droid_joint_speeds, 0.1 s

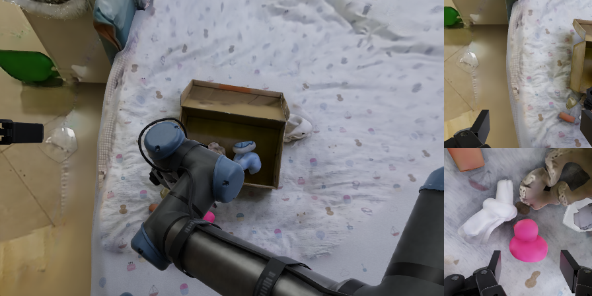R joints -32 -113 -103 -69 92 4, 374 66 75, -16 -21 -96, 80 -60 0, 61. L joints -46 -53 -110 -85 69 39, 377 349 460, 50 -1 -86, 0 -100 1, 88. Camera 118 9 921, 47 2 -88, 5 -100 0

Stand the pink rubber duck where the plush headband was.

[0.00, -0.07, -0.10, 0.17, 0.00, 0.00, 0.29, 0.00, 0.00, 0.00, 0.00, 0.00, 0.00, 0.00]
